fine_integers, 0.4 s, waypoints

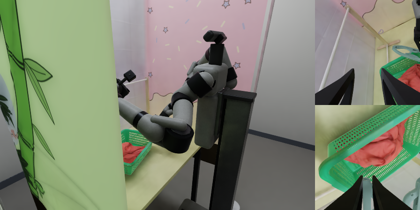R 316 46 176, 36 49 -80, 2 85 53, 12. L 357 237 470, 37 -86 -34, -76 -7 -64, 36. Camera -285 817 703, 56 -75 -34, -80 -60 0
31648,4562,17610,1633,26804,7594,1222,35728,23671,46978,13773,-19597,16438,3624

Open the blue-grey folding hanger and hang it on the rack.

37017,8771,24764,4080,22865,12309,0,38370,20391,41813,13935,-13443,16112,3661
